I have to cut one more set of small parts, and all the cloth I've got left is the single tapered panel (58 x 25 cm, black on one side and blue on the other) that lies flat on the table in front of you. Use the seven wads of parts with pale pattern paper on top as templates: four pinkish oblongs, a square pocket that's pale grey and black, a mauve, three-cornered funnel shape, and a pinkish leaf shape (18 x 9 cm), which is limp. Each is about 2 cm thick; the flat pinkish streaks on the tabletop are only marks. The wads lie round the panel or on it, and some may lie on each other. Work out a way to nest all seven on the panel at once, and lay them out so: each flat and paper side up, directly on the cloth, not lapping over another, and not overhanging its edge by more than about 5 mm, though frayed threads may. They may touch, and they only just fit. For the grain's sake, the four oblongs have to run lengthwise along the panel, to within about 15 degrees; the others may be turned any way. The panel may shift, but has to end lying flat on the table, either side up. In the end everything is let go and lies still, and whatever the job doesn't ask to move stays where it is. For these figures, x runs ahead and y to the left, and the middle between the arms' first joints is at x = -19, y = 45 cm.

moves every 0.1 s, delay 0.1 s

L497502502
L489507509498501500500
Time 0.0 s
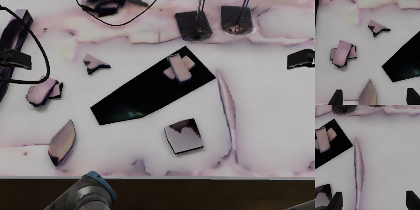C559 R594613345499587548600502498088 L407613347499588547600501500088

L477516520495502500500
L466527531491503500500
L458539540489504501500
L453551547488506501500
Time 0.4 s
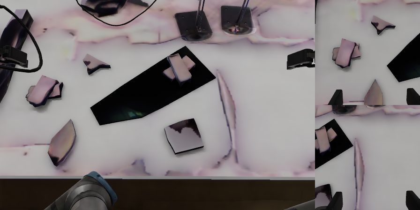C559 R594613345499587548600502498088 L397621357500592539600501497088

L451563551487507501500
L452575553486507501500
L457586552485508502500
L462594550485508502500
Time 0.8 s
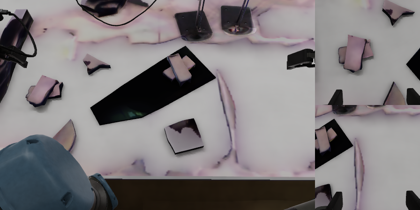C559 R594613345499587548600502498088 L378652379501598520599502486088

L469596544486508502500
L476595538487507502500
L484589530488507501500
L489578523490507501500
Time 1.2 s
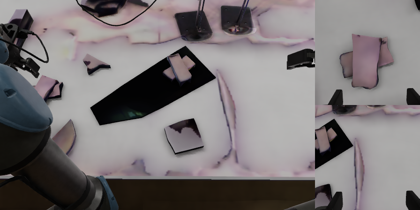C559 R594613345499587548600502498088 L370686392499600504597502477088

L493561515493505501500
L496538509496503501500
L499517504
L500504502
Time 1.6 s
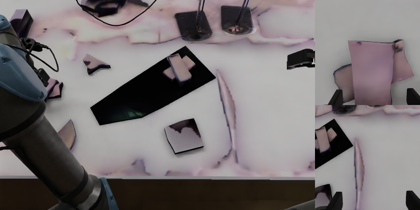C559 R594613345499587548600502498088 L369699395498600498596501473088

hold
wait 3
L500506499
L501512498
L502517497500501499500
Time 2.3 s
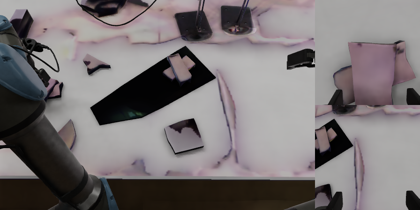C559 R594613345499587548600502498088 L369701395498600499596502473088

L501516497
L501516498
L500517499
L500517499
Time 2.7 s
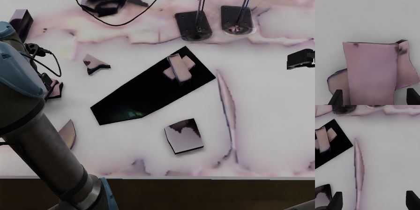C559 R594613345499587548600502498088 L369706395499600499596501472088

L500514499
L500510499
L500506499500500500460
L500504499500500500460
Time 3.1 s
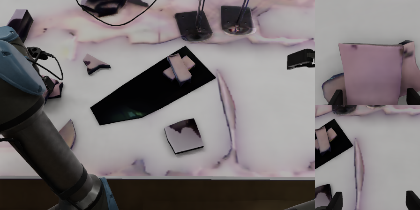C559 R594613345499587548600502498088 L369710395499600499596501472087

L501502499500500500460
L500500499500500500460
L501487499500500500460
L501473499500500500460
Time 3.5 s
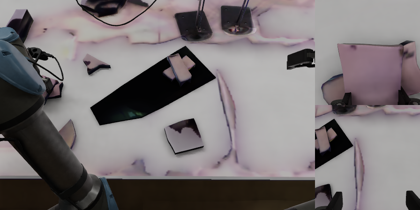C559 R594613345499587548600502498088 L369710395499600499596501472061

L517458501500508500460
L533454503500517499460
L529469502500515499490
L512486501501506500490
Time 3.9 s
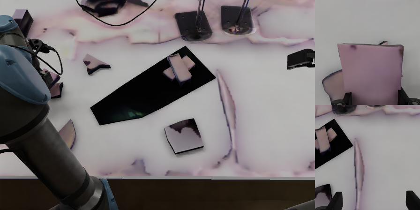C559 R594613345499587548600502498088 L378696395499600499591500458060

hold
hold
hold
hold
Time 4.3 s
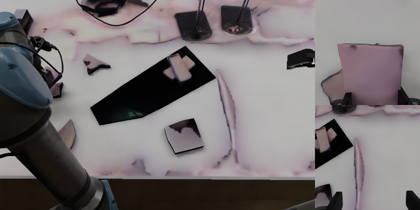C559 R594613345499587548600502498088 L378695395499600500591501458060

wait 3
L512501504500502500490
L543505515500507500490
L586510527500513499490
L625516530500519499490
L649519524500522499490
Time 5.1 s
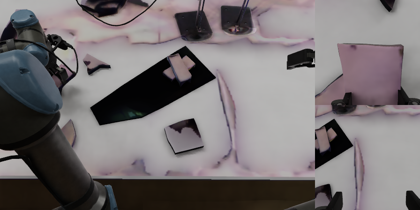C559 R594613345499587548600502498088 L404698401499600500584500446060

L600513512500515500490
L599514502500515500490
L603513495500516500490
L624516488500518499490
